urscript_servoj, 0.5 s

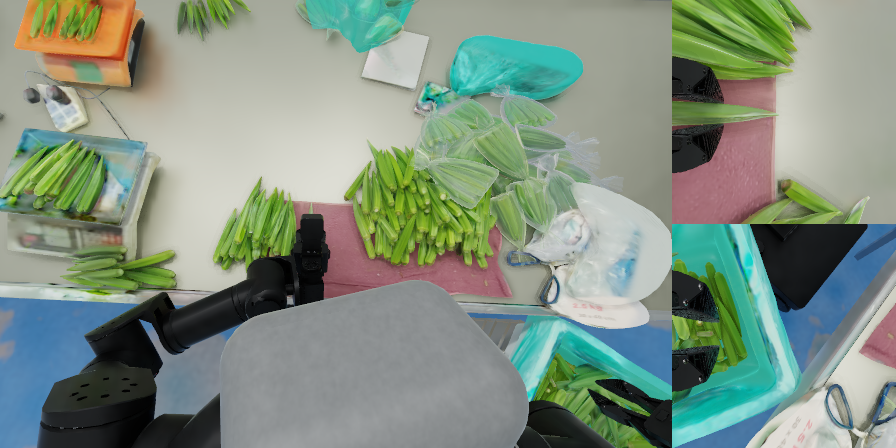R joints 70 -25 -59 -95 -4 -11 71, -1 -588 73, 29 24 -93, 64 -76 0, 23. L joints -14 36 -60 -121 72 21 81, 361 86 36, 66 9 -75, 3 -100 -9, 20. Camera 153 11 862, 27 1 -96, 3 -100 0
servoj([1.2234, -0.4376, -1.0275, -1.6607, -0.0686, -0.1943, 1.2453]) # right
rq_move(191) # right
servoj([-0.2410, 0.6231, -1.0502, -2.1124, 1.2567, 0.3729, 1.4131]) # left
rq_move(201) # left

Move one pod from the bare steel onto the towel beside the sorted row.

rq_move(189) # right
servoj([-0.1994, 0.6128, -1.0296, -2.0889, 1.2207, 0.3723, 1.3765]) # left
rq_move(159) # left
